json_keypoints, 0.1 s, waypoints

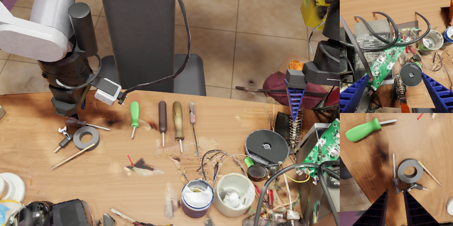R 229 -161 68, 0 2 -100, 95 -31 0, 31. L 337 336 197, 53 -8 -84, -15 -99 0, 103. Camera 650 36 753, -52 2 -86, 3 100 0
{"right": {"points": [228.3, -163.2, 187.7, 204.4, -153.3, 67.8, 253.0, -169.0, 67.7]}, "left": {"points": [273.3, 346.3, 298.1, 328.1, 275.4, 197.2, 346.7, 397.4, 197.0]}}

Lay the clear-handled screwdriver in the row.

{"right": {"points": [222.6, -181.9, 187.5, 196.9, -175.9, 67.5, 248.3, -187.3, 67.5]}, "left": {"points": [274.1, 346.4, 297.8, 328.9, 275.5, 196.9, 347.5, 397.5, 196.8]}}
